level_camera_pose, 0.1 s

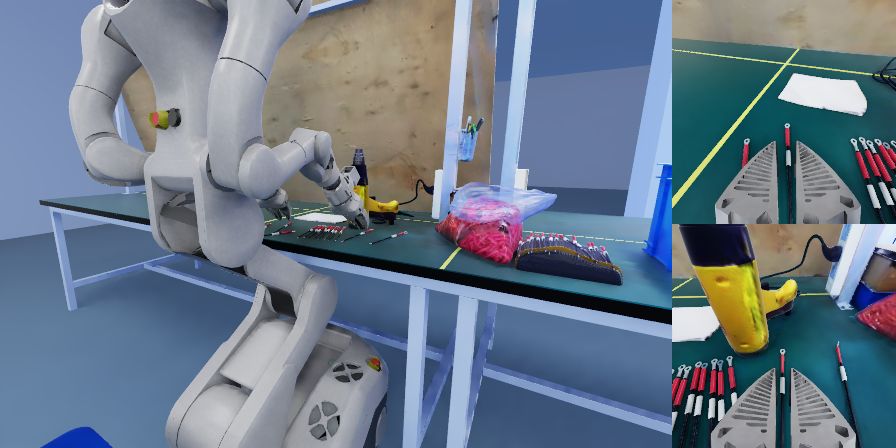R 89 220 1045, 42 65 64, 83 0 -55, 19. L -195 214 1169, 15 64 75, 98 0 -20, 27. Camera 253, 0 20 98, 100 0 0
R522555511542565564583500445019 L451553542515564575598500480027

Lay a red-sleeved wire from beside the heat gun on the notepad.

R523556512541564565584500446019
